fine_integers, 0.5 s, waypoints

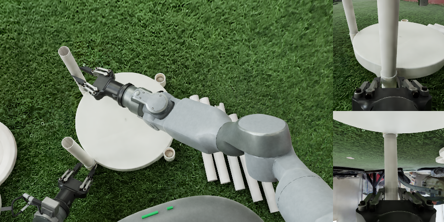R 646 138 167, 69 69 -23, -71 71 0, 28. L 403 176 25, 66 -53 -53, -62 -78 0, 35. Camera 119 8 1248, 30 -8 -95, -26 -96 0
64575,13771,16713,-7029,16938,5578,2820,40251,17581,2492,23547,-8247,13125,3494

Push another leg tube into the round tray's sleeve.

64455,13765,16454,-7146,17026,5545,4300,40243,17584,2505,23551,-8243,13129,0
